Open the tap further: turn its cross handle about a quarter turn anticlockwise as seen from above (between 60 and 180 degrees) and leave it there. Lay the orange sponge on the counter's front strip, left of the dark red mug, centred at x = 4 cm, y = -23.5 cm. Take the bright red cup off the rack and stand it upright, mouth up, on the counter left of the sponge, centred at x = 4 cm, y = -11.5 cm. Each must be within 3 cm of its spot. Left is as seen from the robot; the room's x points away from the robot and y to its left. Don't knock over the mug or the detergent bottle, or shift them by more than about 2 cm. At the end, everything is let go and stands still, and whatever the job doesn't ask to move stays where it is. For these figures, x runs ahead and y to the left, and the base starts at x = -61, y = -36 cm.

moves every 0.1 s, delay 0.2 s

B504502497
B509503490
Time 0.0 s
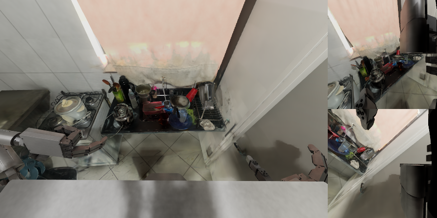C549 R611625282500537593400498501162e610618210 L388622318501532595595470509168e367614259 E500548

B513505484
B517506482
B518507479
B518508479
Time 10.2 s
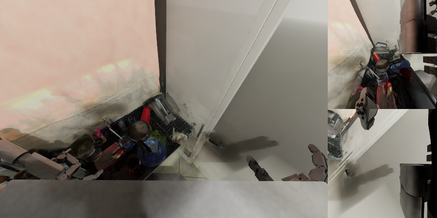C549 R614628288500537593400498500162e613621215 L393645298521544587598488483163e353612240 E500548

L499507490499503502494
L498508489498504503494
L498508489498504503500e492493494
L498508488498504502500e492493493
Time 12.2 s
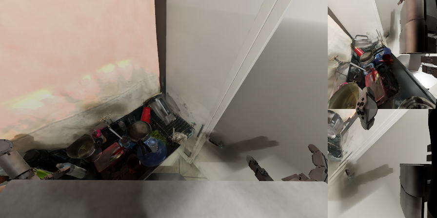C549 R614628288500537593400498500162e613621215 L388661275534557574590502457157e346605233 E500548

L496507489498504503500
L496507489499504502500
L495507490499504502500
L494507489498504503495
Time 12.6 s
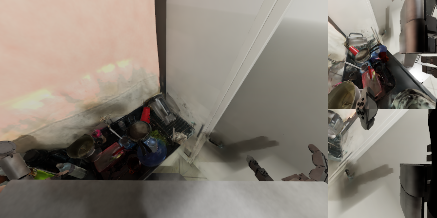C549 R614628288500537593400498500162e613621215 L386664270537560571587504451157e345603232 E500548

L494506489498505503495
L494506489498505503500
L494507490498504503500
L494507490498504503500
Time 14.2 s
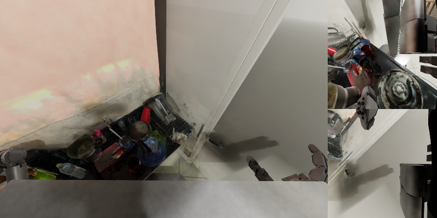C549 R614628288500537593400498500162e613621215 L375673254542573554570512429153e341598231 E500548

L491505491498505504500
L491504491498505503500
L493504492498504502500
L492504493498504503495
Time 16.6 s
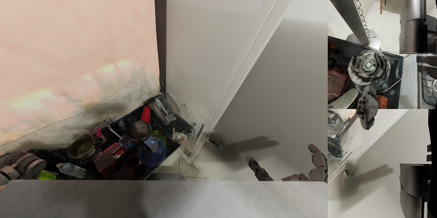C549 R614628288500537593400498500162e613621215 L348680237532593519521512403144e342598235 E500548

L493499500498504502500
L488499500498507505500
L487499500498508505500
L489499499497507504500
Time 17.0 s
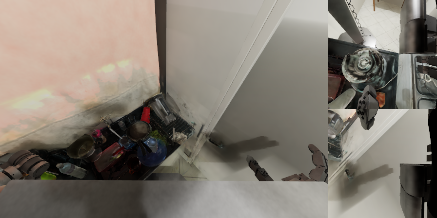C549 R614628288500537593400498500162e613621215 L343680237528595513511510401144e343599236 E500548

L488498501497507505500
L488498503498508505500
L488498504498508505500
L491498502498506504500
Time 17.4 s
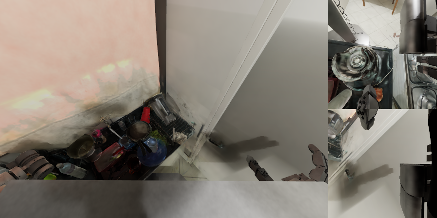C549 R614628288500537593400498500162e613621215 L338679237522597506499506400145e344600237 E500548

L494499505499506503494
L494498507499507502494
L494498507499506502500e500498507
L494499506499506502500
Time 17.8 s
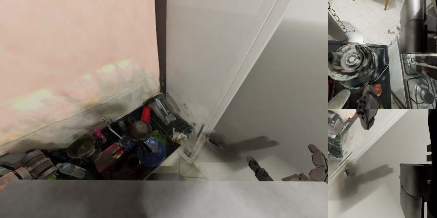C549 R614628288500537593400498500162e613621215 L335678239518598502488504401139e345601239 E500548

L495499506500506502500
L497499506501504501500
L499499506500503500500
L500499505500503500500
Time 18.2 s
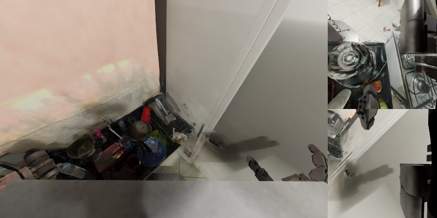C549 R614628288500537593400498500162e613621215 L333678241515599500481503402139e346600240 E500548

L500500505
L499500505501502500500
L499500505501503500500
L500500503
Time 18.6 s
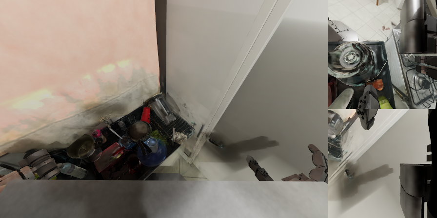C549 R614628288500537593400498500162e613621215 L332677244515599500477503403139e346600241 E500548

L500500503500501500500
L499500503500502501500
L499500503
L501500503501501500500e498497505
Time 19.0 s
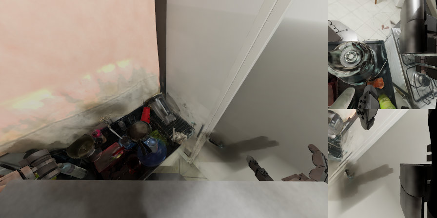C549 R614628288500537593400498500162e613621215 L332677245515599500474504404139e346600242 E500548

L500500503e498496505
L500500502500501499500
L500500502500502500500
L499500502
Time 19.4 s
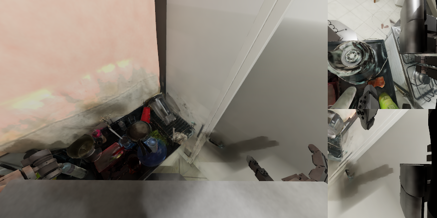C549 R614628288500537593400498500162e613621215 L332677246515599501473505404139e346600243 E500548

L499500503
L500500503500501500500
L500500503
L500500502500502500500
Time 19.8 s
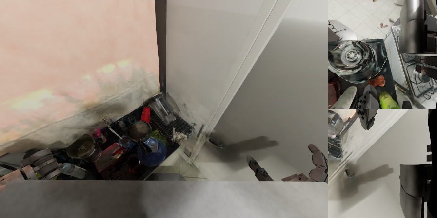C549 R614628288500537593400498500162e613621215 L332677247515599500471505404139e346600243 E500548

L500500502
hold
hold
hold
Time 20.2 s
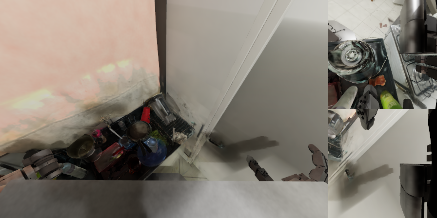C549 R614628288500537593400498500162e613621215 L332677248515599500469505405139e346600243 E500548

hold
L499506501
L499512501
L499513501
L499513501
L499514500
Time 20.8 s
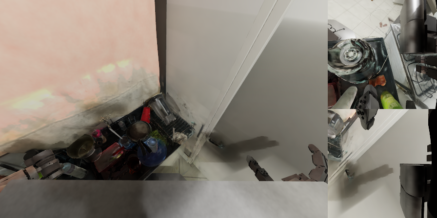C549 R614628288500537593400498500162e613621215 L331681248515599500469505405139e348602243 E500548

L499514500
L499513501500500499500
L499513501
L499514501
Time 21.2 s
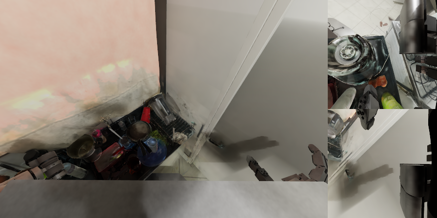C549 R614628288500537593400498500162e613621215 L331687249515599500469505405139e350605243 E500548

L499514501
L499513501
L499513501
L499514501
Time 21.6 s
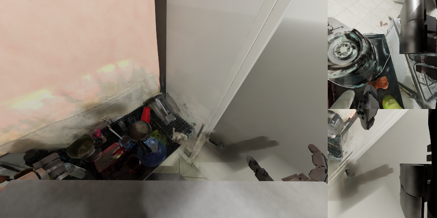C549 R614628288500537593400498500162e613621215 L330693249515599500469505405139e353608243 E500548

L499514501
L499513501
L499513501
L500514501
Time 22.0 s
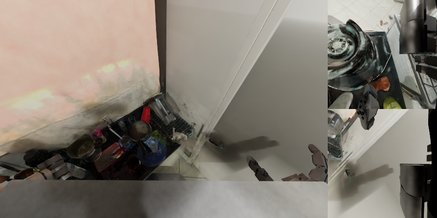C549 R614628288500537593400498500162e613621215 L330699249515599500469505405139e357611244 E500548

L500514501500499499500
L499513500
L498513501
L499513502
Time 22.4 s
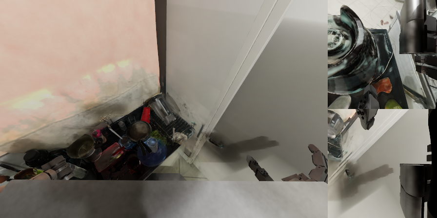C549 R614628288500537593400498500162e613621215 L329705250516599500470505405139e361614245 E500548

L499513503500501500500
L498513504499502499500
L498513504
L499508503
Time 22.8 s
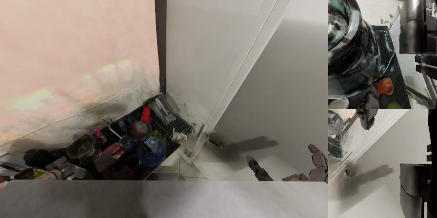C549 R614628288500537593400498500162e613621215 L328711251517599499468504405139e366616247 E500548

L499506506500502499500
L497508509499504499500
L496508510498504499500
L497507509499503499500
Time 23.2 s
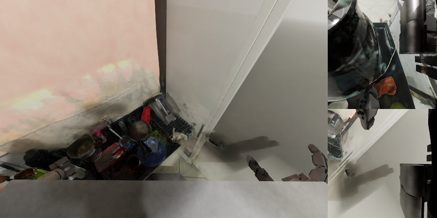C549 R614628288500537593400498500162e613621215 L327714254517598498465504406139e370618250 E500548

L498506509499503499500
L498506508499503499500
L498505508499502499500
L498504507499502499500
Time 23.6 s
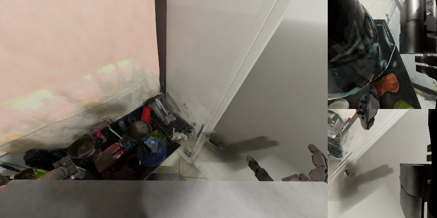C549 R614628288500537593400498500162e613621215 L325717258519598495460503408139e374619254 E500548

L498504506500502499500
L498504505499502499500
L499502504
L500502504500501499500
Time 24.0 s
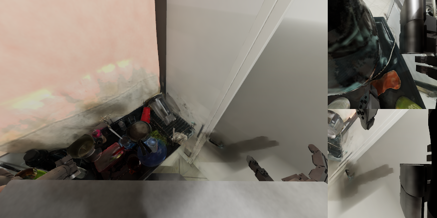C549 R614628288500537593400498500162e613621215 L324719260520598493457502410139e377619257 E500548

L499503504500502499500
L499502504
L500502504499501500500
L499502503
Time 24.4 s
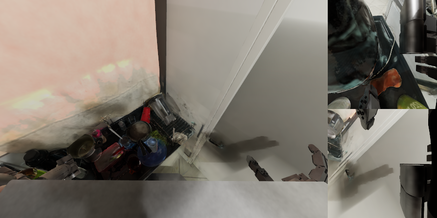C549 R614628288500537593400498500162e613621215 L324720262521597492455502411139e379619260 E500548

L500502502500501500500
L500502503
L500502502499501499500
L500502502
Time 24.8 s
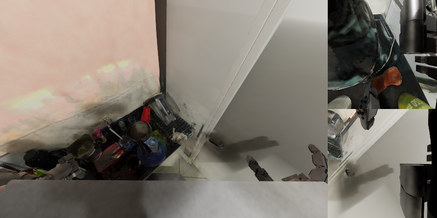C549 R614628288500537593400498500162e613621215 L323720263521597491454502411139e382619262 E500548

L499502502
L500502501
L500502501499501500500
L500502502
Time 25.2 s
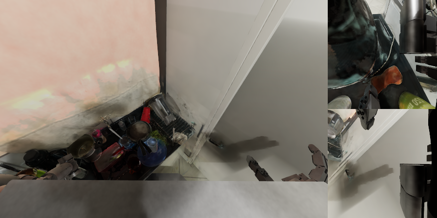C549 R614628288500537593400498500162e613621215 L323721264521597491453502412139e384620262 E500548

L500502502
L500502502
L499502501
L499502502500501500500
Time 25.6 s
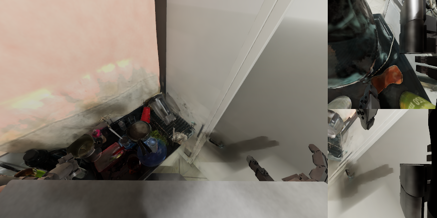C549 R614628288500537593400498501162e614621215 L323721265521597490452501412139e385621262 E500548

L500502502
hold
hold
hold
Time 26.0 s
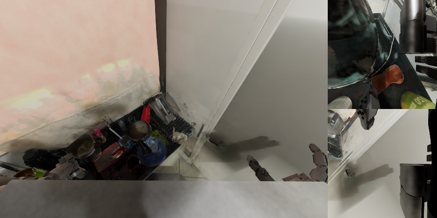C549 R614627288500537593400498501162e614621215 L323721265522597489452501413139e386621262 E500548

hold
hold
L499501501
L500502501
L501503501
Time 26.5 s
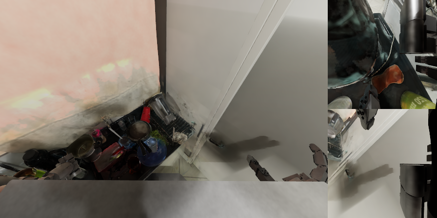C549 R614627288500537593400498501162e614621215 L323721265522597489451501413139e386621262 E500548

L500504500
L499504501
L500503501
L500503502
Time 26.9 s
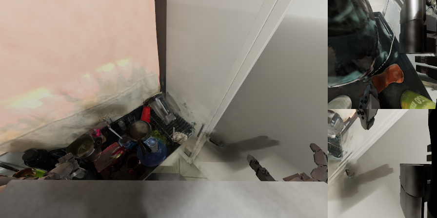C550 R617626283501537593400498502162e617620211 L325720264521597489451501413139e389620260 E500548

L500502502
L500503501
L500503501
L500503501
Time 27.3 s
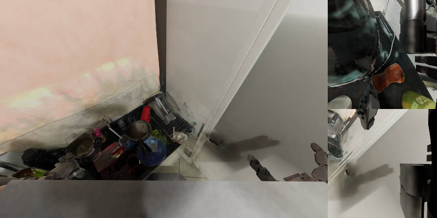C550 R617625283501537593400498502162e617620211 L325720265521597489451501413139e389620261 E500548

L500503501
L500503501
L500503501
L500503501
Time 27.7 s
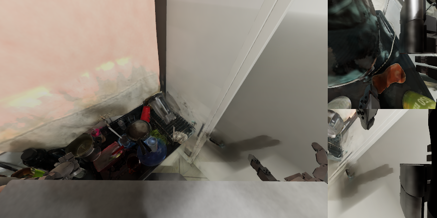C549 R616626287499537593400498500162e618622215 L325722263522597490452501412139e389622260 E500548

L500503501
L499502500
L499503500
L500503501
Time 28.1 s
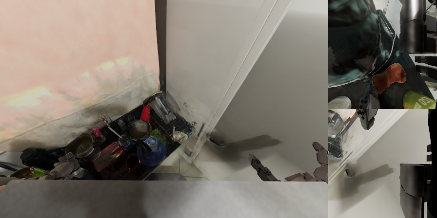C549 R616625287499537593400498500162e619622215 L325722263522597490452501412139e390622260 E500548

L500504502
L500503501
L500503501
L500503501
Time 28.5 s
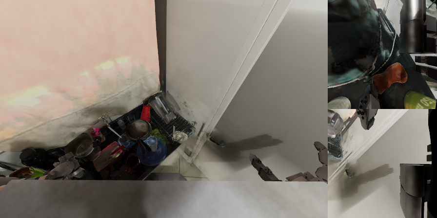C549 R616624287499537593400498500162e620622215 L325722263522597490452501412139e390622261 E500548

L500502500
L500503501
L499503501499500499500
L499503501
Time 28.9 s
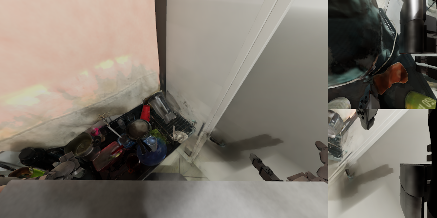C549 R613621289499537593400498500162e618620216 L323720264522597490452501412139e388620262 E500548

L499503501
L500502500
L500503501
L500503501
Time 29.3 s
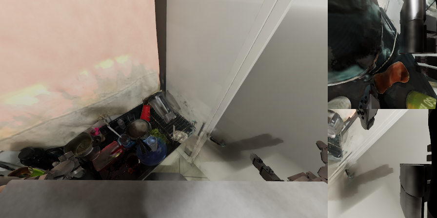C549 R613620288499537593400498500162e618620216 L323720265522597489453501412139e388620262 E500548

L499502500
L499503501
L500503501
L500503501
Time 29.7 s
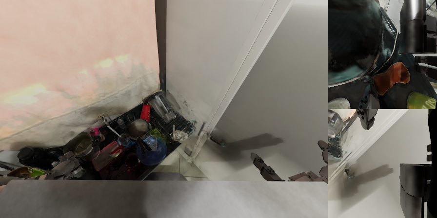C549 R613619288499537593400498500162e619619216 L323720265523597489453501412139e388620263 E500548

L500503501
L500503501
L500503500
L499503500
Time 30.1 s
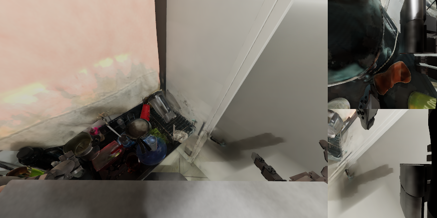C549 R612615286500537593400499501162e617616213 L321717266522597489451501413139e386617263 E500548

L499503500
L500503501
L500502501
L500503500500499501500
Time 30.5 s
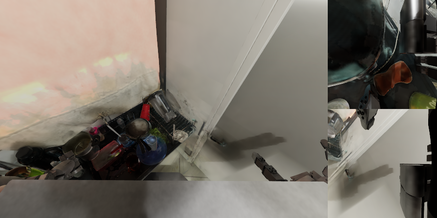C549 R612614286500537593400498501162e618616214 L321716266522597489452501413139e386617263 E500548

L499503501
L499503501
L500503501
L500503500
